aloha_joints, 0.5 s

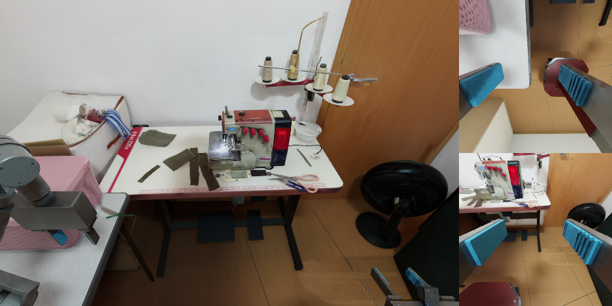R joints 47 -95 81 122 -33 -14 -154, 264 -387 184, 92 -1 -39, -1 -100 -1, 74. L joints -123 -77 111 -115 -33 138 -38, 351 393 205, 1 0 -100, 1 -100 0, 74. Torso joints 194. Base. Head 0 39. Camera 56 -1 738, 77 0 -64, -1 -100 -1
[-2.142, -1.338, 1.931, -2.010, -0.583, 2.408, -0.662, 1.00, 0.822, -1.653, 1.405, 2.132, -0.580, -0.246, -2.693, 1.00, 0.194, 0.000, 0.000, 0.000, 0.000, 0.685]

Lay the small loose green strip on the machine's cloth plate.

[-2.142, -1.338, 1.931, -2.010, -0.583, 2.408, -0.662, 1.00, 0.822, -1.653, 1.405, 2.132, -0.580, -0.246, -2.693, 1.00, 0.194, 0.024, -0.003, 0.002, 0.000, 0.685]
